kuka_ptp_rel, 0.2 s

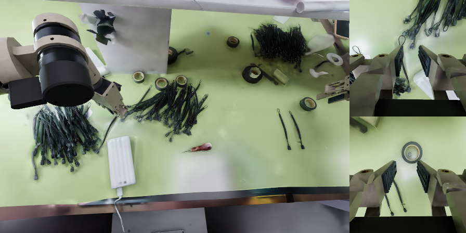R joints 68 61 74 75 1 32 -12, 593 -596 104, 20 -7 -98, -38 -93 0, 33. L joints -42 100 10 -64 -100 80 -41, 582 123 65, 5 -5 -100, -52 -86 1, 25. Base. Head -8 65. Camera 344 -5 566, 40 -11 -91, -7 -99 8

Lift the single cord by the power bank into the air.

R: GRIP(34.3)
L: PTP_REL {A1 0.42, A2 -2.02, A3 -0.52, A4 1.98, A5 -1.51, A6 4.21, A7 -1.51}
L: GRIP(23.8)
